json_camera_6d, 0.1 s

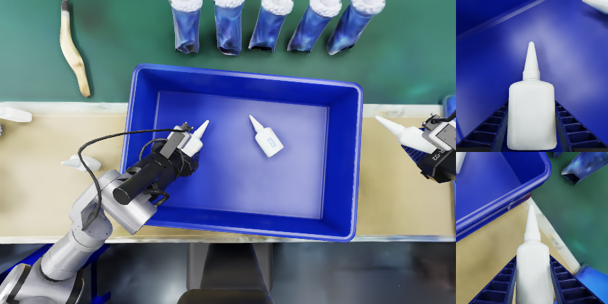R 418 -30 513, -16 -36 92, 58 -78 -21, 45. L -114 -18 677, 35 -43 83, 81 59 -3, 60. Camera 700, 1 -6 -100
{"right": {"position": [0.418, -0.030, 0.513], "rotation": [-0.797, -0.504, -0.334, 0.584, -0.784, -0.211], "gripper": 0.045}, "left": {"position": [-0.114, -0.018, 0.677], "rotation": [0.476, -0.685, -0.551, 0.808, 0.589, -0.035], "gripper": 0.060}}

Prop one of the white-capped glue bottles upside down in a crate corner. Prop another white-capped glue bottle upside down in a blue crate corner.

{"right": {"position": [0.409, -0.038, 0.496], "rotation": [-0.843, -0.454, -0.288, 0.521, -0.823, -0.228], "gripper": 0.000}, "left": {"position": [-0.115, -0.015, 0.659], "rotation": [0.494, -0.695, -0.523, 0.802, 0.596, -0.033], "gripper": 0.019}}
